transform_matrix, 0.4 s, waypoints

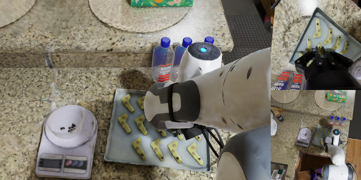R 442 -123 23, 0 0 -100, -4 100 0, 21. Camera 90 180 812, 55 -24 -80, -37 -93 2
matrix: -0.999 -0.044 0.000 0.442 -0.044 0.999 -0.001 -0.123 0.000 -0.001 -1.000 0.023; gripper: 0.021

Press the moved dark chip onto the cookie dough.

matrix: -0.999 -0.045 0.000 0.441 -0.045 0.999 -0.001 -0.123 0.000 -0.001 -1.000 0.029
